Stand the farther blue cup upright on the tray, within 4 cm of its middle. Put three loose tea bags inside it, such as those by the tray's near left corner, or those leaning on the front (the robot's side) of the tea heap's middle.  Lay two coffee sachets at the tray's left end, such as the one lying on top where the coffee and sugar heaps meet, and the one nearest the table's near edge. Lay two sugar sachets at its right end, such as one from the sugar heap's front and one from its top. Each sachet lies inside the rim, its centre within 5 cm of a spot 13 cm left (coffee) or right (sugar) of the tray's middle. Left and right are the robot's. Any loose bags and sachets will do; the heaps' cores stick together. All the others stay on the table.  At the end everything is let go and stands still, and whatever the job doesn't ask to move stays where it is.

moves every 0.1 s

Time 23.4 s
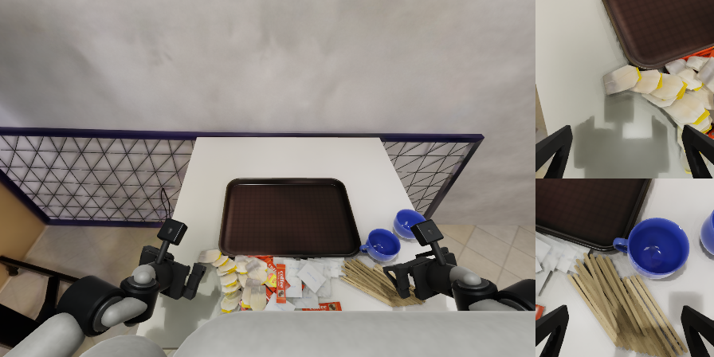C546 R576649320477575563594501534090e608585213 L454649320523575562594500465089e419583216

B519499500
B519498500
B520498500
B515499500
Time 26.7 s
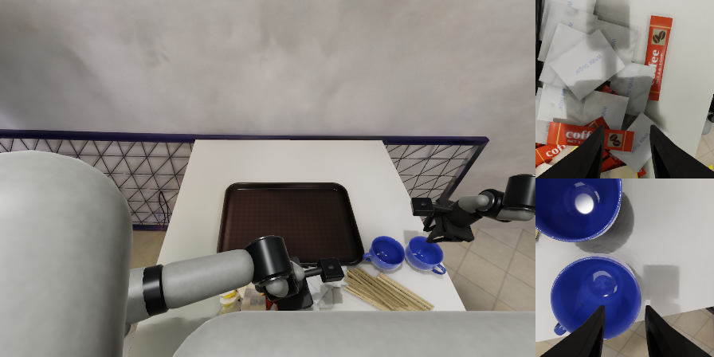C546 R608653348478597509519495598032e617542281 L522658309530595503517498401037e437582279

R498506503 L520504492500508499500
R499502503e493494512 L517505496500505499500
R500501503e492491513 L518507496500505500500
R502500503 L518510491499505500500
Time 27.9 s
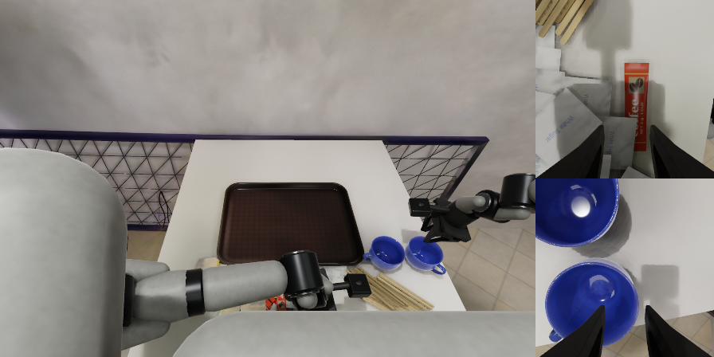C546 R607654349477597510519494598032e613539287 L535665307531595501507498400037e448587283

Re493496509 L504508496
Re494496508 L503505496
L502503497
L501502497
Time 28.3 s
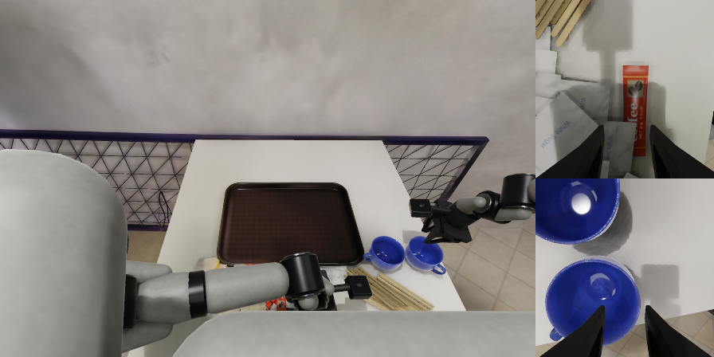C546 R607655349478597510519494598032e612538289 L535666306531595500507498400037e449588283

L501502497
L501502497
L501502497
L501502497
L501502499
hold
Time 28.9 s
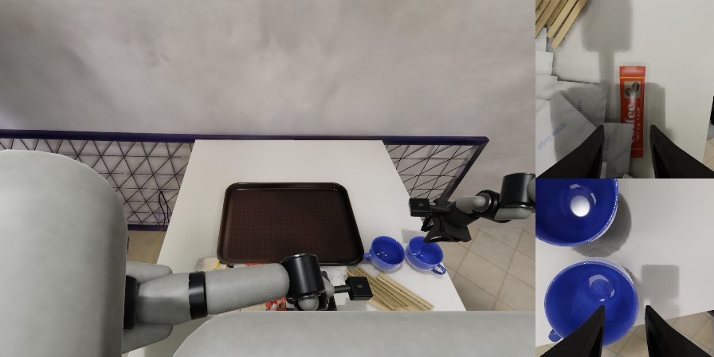C546 R607654349477597510519494598032e612538289 L535666306531595500507498400037e449588283

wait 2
R501502494501501503500
R501502488501501505500
R502503477502502510500
R500504471502501513500
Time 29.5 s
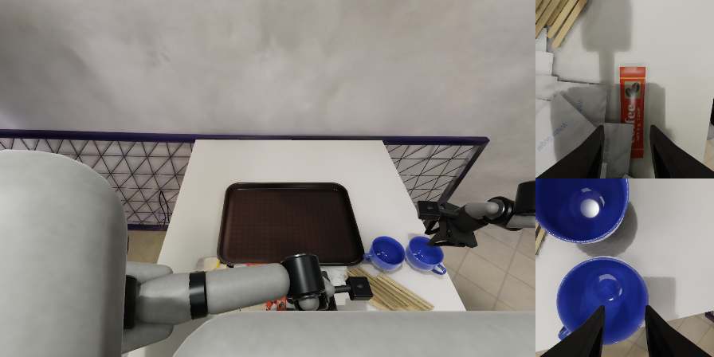C546 R608654345469594514521493597032e615538285 L536666306531595500507498400037e449588283

R500504477501502511500
R499503482501501509500
R498501484501500508500
R500503482500500507500
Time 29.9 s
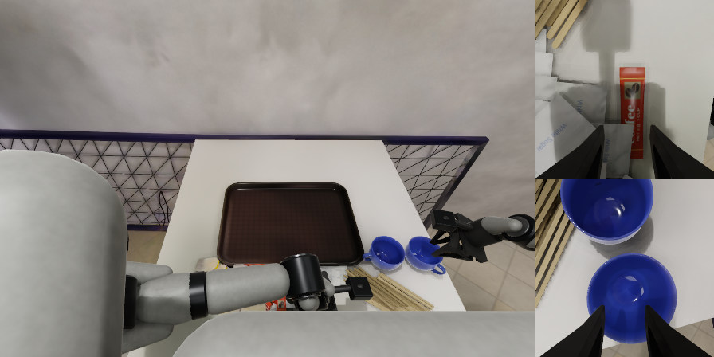C546 R608654339458589517524493597032e619540279 L536666306531595500507498400037e449588283

R499505483500500506500
R499503487500500505500
R501503491
R501502492499499503500
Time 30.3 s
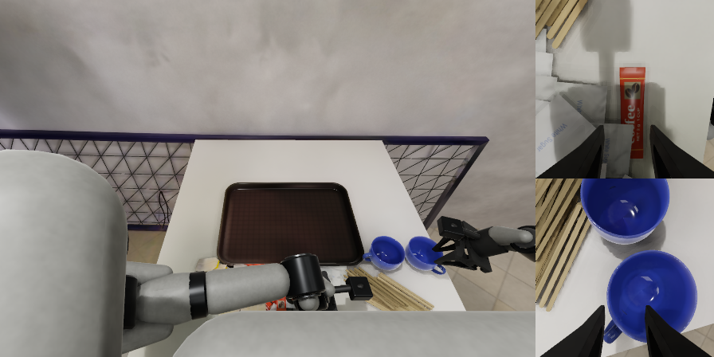C546 R607654335453586519525493596032e620542275 L536666306531595500507498400037e449588283

R500502492500499504500
R502503489500500504500
R501505487499500503500e506509485
R501505490e505508488
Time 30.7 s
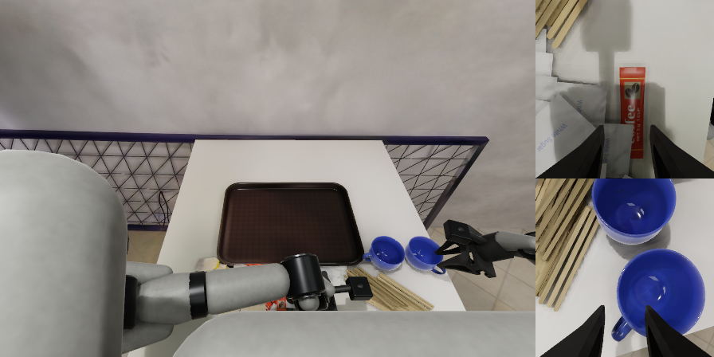C546 R608655332449584520526494596032e622544272 L536666306531595500507498400037e449588283

R499503495
R498501498
R499502498
R499503497
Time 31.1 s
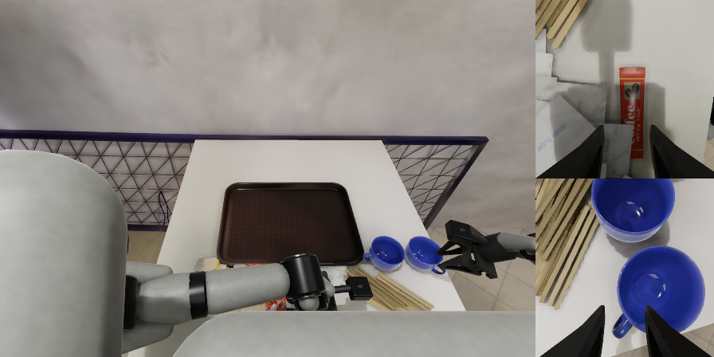C546 R608654332449584520527493596032e622544271 L536666306531595500507498400037e449588283

R498503496
R498502498
R498502498
R498502499
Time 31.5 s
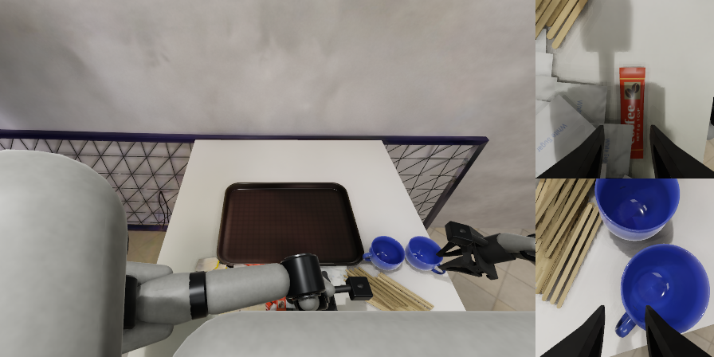C546 R608655331449584519526494596032e622544271 L536666306531595500507498400037e449588283

R499502499
hold
hold
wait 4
R498504500 L502501498
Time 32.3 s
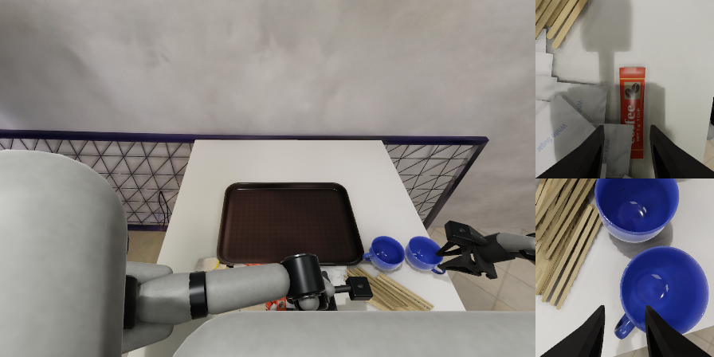C546 R608654332449584519526494596032e622544271 L536666306531595500507498400037e449588283

R497506500 L505502497
R496506500 L505502497
R497506501 L504504497
R497506504 L503506498
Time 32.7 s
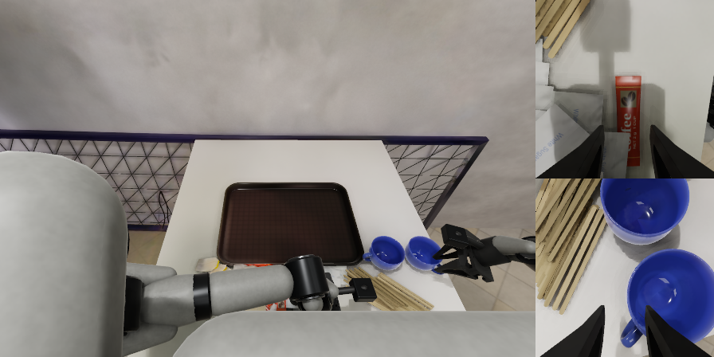C546 R606657331448584518525495597032e622546271 L538666305532595499507497400037e450589283

R497505504 L503506498
R499506504 L503506498
R499506505 L502507499
R499505506 L502507499
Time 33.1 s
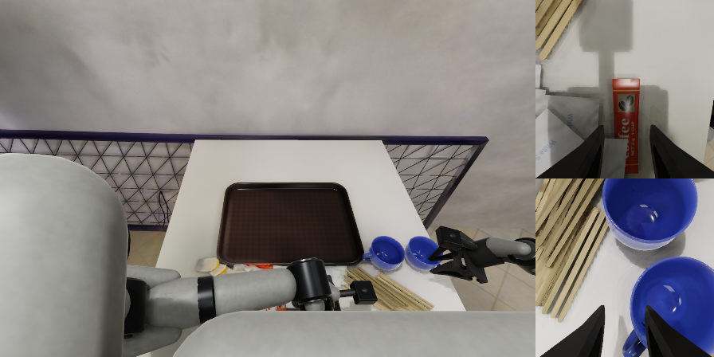C546 R605659331448584517524495597032e622548271 L538668304531595499507497400037e451590282

R499506505 L503507500
R499506506 L503507500
R499505505 L502507500
R499506505 L502505500
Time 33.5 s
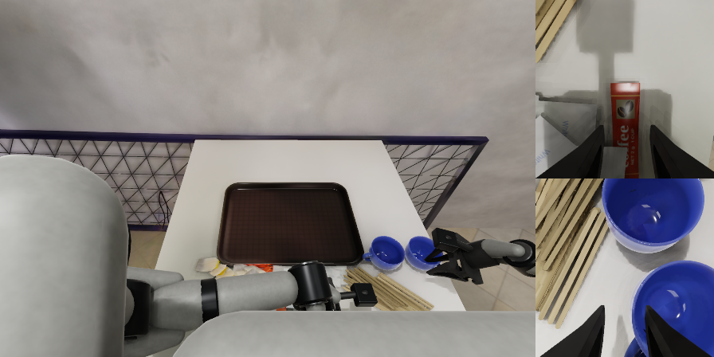C546 R603661331448584517524496597032e621549272 L539671304531595499507497400037e453591282

R499506506e495503512 L502505500
R499505507e492499519 L502504501
R499506505e494502513 L501505501
R499506506 L501505501
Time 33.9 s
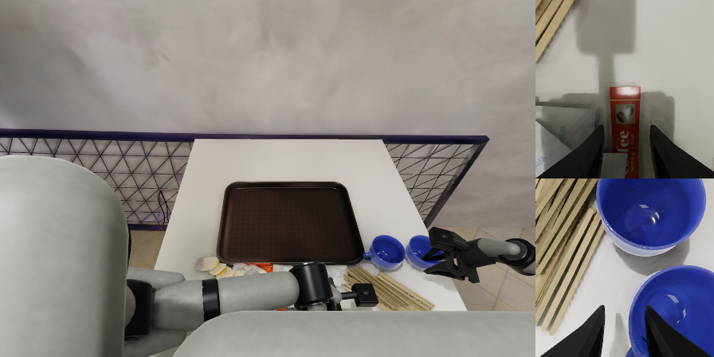C546 R602661328448584517524495597032e619548272 L539671300531595499507497400037e453591277

R499505505 L502503501
R499503504 L501504501
R500501504 L501504501
R500500504 L502505501
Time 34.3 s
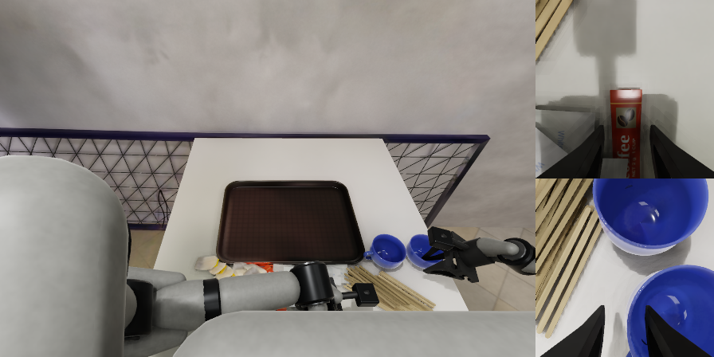C546 R602661328449584517524495597032e619547274 L540671300531595499507497400037e453591277

R500500504 L502506500
R500500503 L502505500
R500500500 L500500500
R500500500
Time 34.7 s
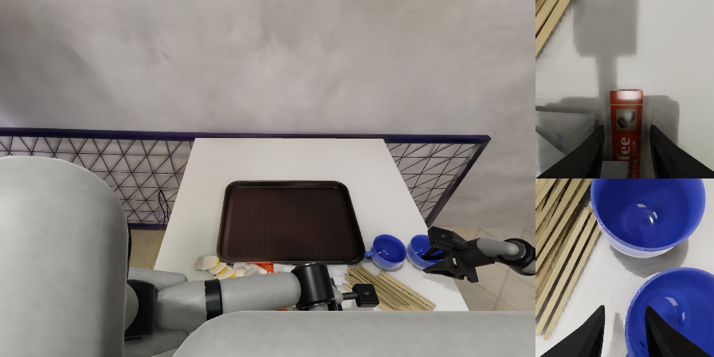C546 R602661328449584518525494597032e618547274 L540672300531595499507497400037e454591277

hold
R500500502
R500500502500500500469 L500500500500500500479
R500500502500500500469 L501500500500500500479
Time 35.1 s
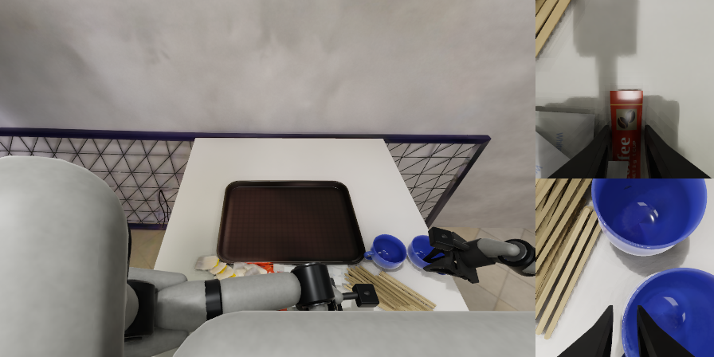C546 R602661328449584518525495597014e618547274 L540672300531595499507497400026e454591277

R499500501500500500482 L501501500500500500488
R499501500500499500492 L500501501500500500493
R500502499500500500492 L499501500500500500493
R500502499500500500493 L500501501500500500493
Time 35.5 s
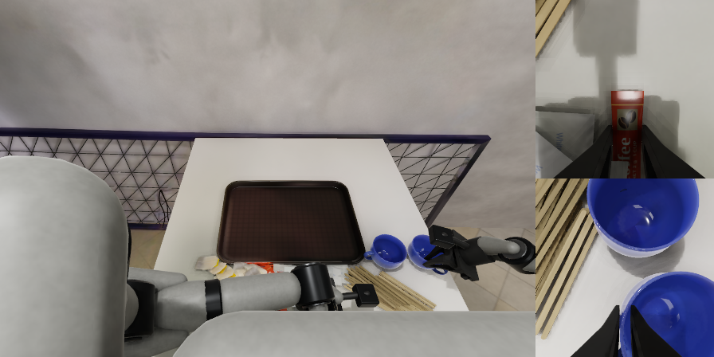C546 R602660329449584519525494597009e618546274 L540672300531595499507497400023e454591277

R500502499
R500502499
R500495499 L500501498
R500488499 L502501496
R499476500 L505499493
R500465506 L507498489
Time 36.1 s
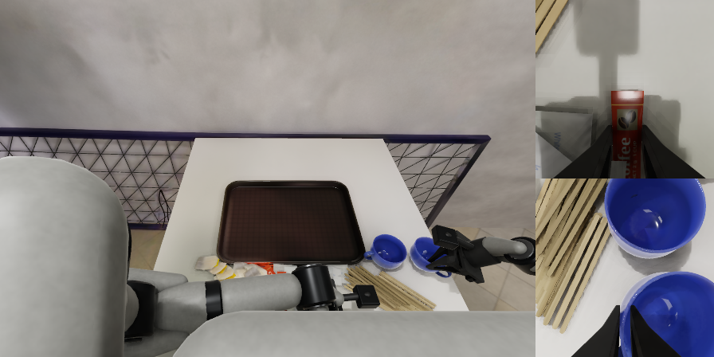C546 R602656326449584517526496597008e619541274 L540671299530595500507497400023e454592277

R501459510e505468490 L507492489
R500458510e503468489 L505486492
R499467507 L500478497
R498475505 L497474498
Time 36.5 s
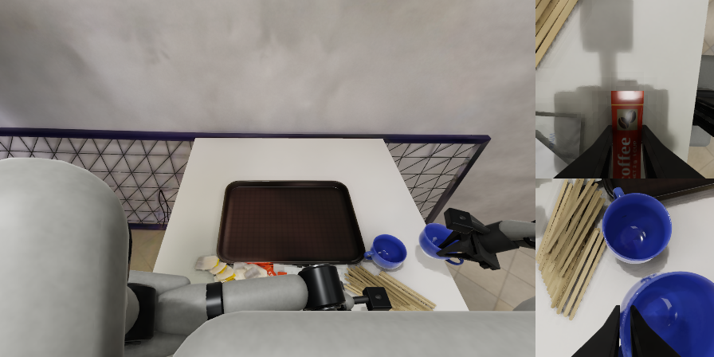C546 R603643328449584519526494596008e619530272 L543664295532595499507497400023e454592276

R498487504 L495481502
R498494502 L496490502
R498498501 L496494501
R498498501 L497494501
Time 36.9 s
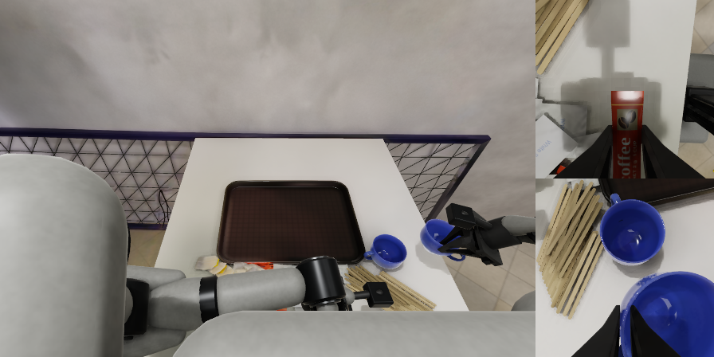C546 R603641328449584519526494596008e619527272 L542659296532595499507497400023e452590277

R498498501 L498497501
R498499501
R498499501
hold
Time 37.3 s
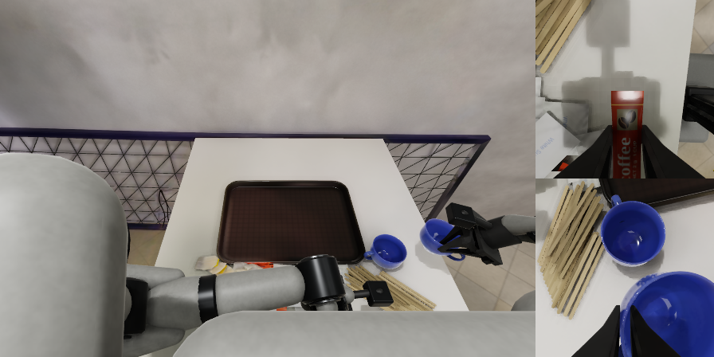C546 R602640329449584519526494596008e619527272 L542659296532595499507497400023e452590277

hold
hold
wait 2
L496498503500500500486
L492495506
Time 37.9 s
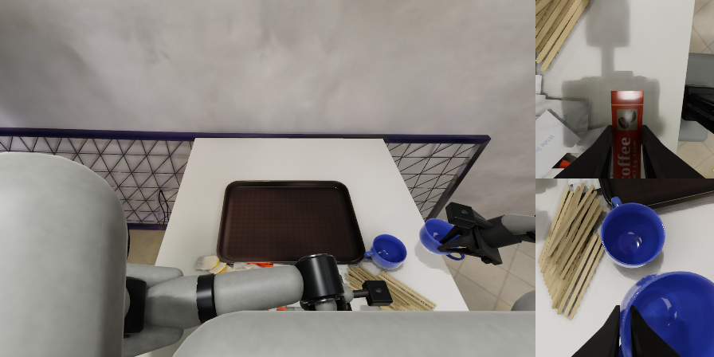C546 R602640329449584519525494597008e619527272 L541658296532595499507497400023e451589278

R495501502 L483491514501501501490
R489500504 L476490522502501501490
R487500505 L475490523
R485500509500500500493 L476493524501501501490
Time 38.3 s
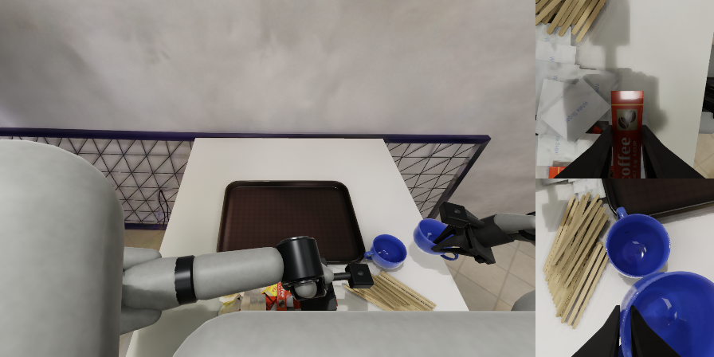C546 R598640329448584517524496597008e618527273 L532654304530595502506500400023e444582281

R483501511 L477495523501502500490
R480501510 L477496526
R480503508 L476497527501501501490
R480504507500501499493 L477499526
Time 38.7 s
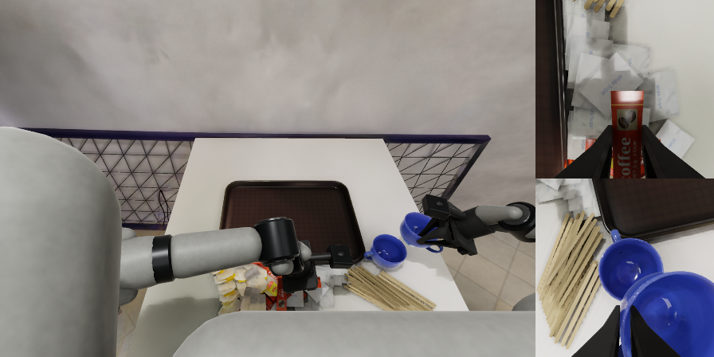C546 R590639333448584517523495597008e617526274 L524651314530595503504502400023e438574283

R479503508 L477501528501502501490
R479504508e501508502 L474503529
R480504509501501500493e501510501 L475503529501501502490
R479504508 L475503531502501502490
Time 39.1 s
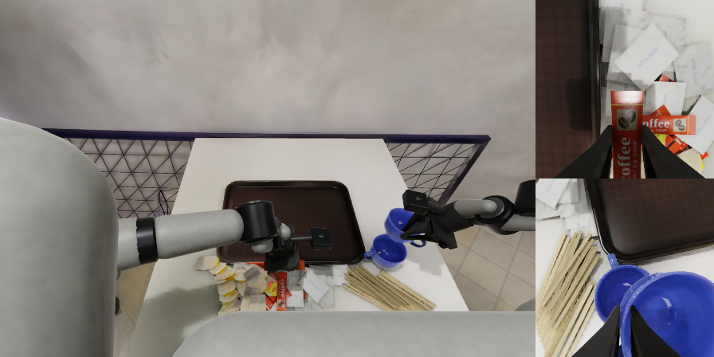C546 R581639336448584516522495597008e617528276 L515651325530595504502504400023e435568284

R480505507 L476504531
R480505507500501500493 L476505530501501501490
R480505508 L476506530502501501490
R479505508 L477506530502502501490
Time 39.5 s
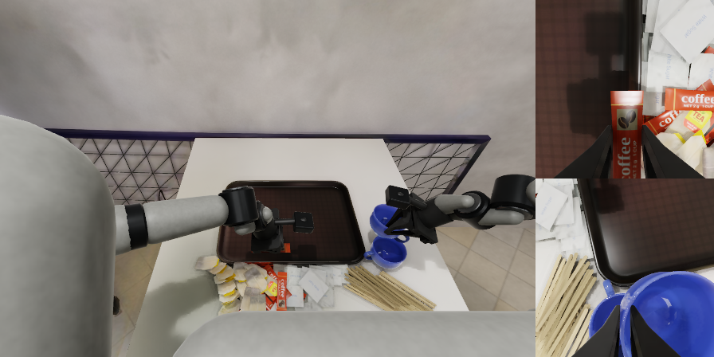C546 R573639340448584517522495597008e615529279 L507652336530595506501506400023e434564285

R479506507500500499493 L477508530
R479506506 L477508531501501502490
R480506507 L479510530501502502490
R481506508 L483510528501502501490
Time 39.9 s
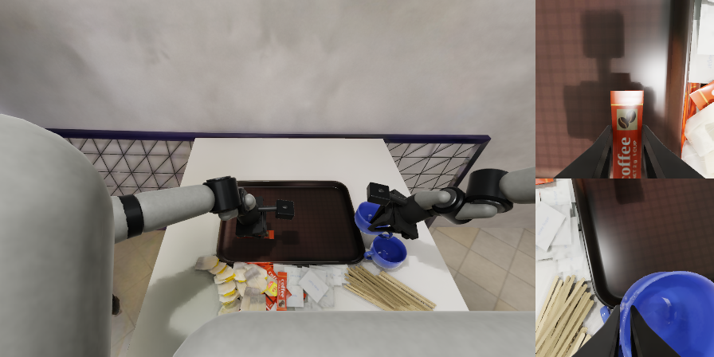C546 R564640342448584515521495598008e612531283 L497655348527596508500508400023e434564287

R481506509 L485512528501502501490
R481506509 L485515528501502501490
R483506511501501499493e485502517 L488520526501502501490
R483506511e484502517 L491523523
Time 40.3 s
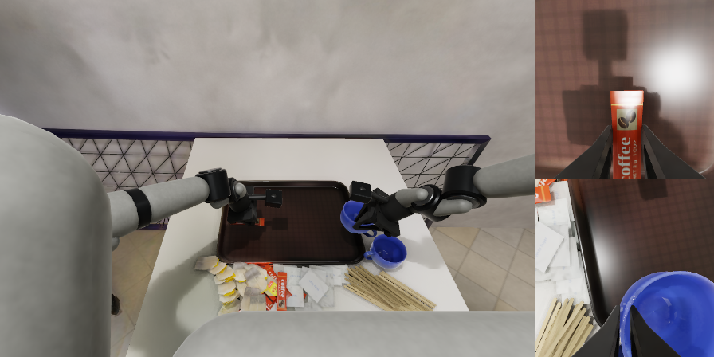C546 R555641344448584514521496598008e607532289 L491660362526596511498512401023e439566290

R481506512 L497527513499502500490
R480505512 L500528507
R482507511501501499493 L502522501
R482507511 L503517497
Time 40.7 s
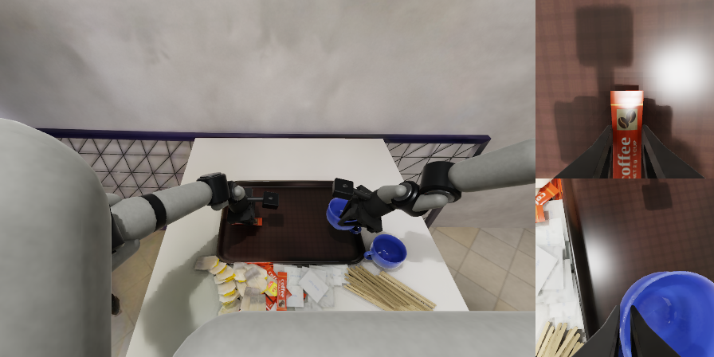C546 R548642347447584514520496598008e603533293 L489667366526596512498513401023e444570292

R481507511 L502510496499501500514
R482507511501501500493 L500506496499501500514
R482508511 L500505497499501501512
R482508511 L500505497
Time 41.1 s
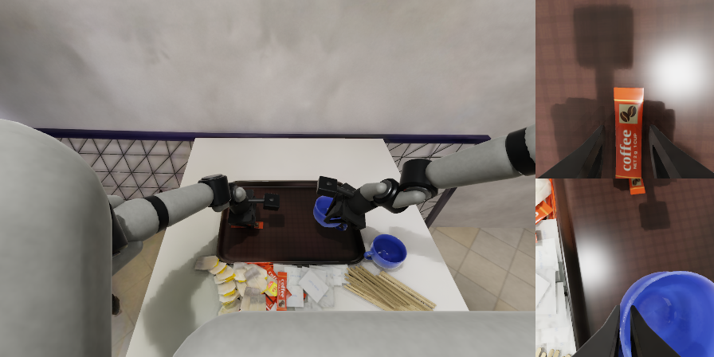C546 R538644351447584514519496598008e597536298 L490668366527596511497512401036e445571292

R481508511501501499493 L499499497
R481508511 L499493497
R481509511 L498484490499506501500
R481509511501501499493 L494477487500510502500
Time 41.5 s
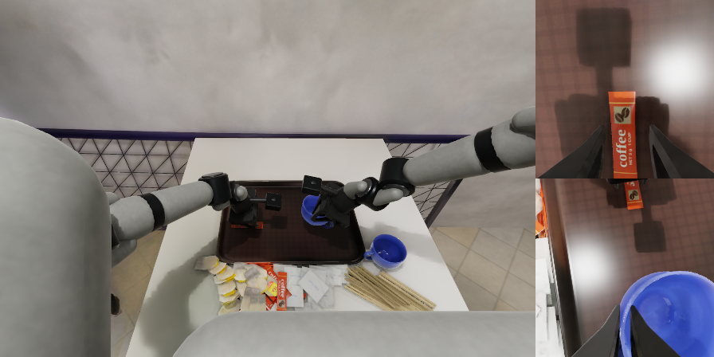C546 R532646353447584514519495598008e592538301 L492665364527596510494512401036e443570291

R480509511 L488477481500514504500
R479510512501500500493 L487481476500517505500
R483515512 L489488470500519506500
R485517510 L491492469500520506500
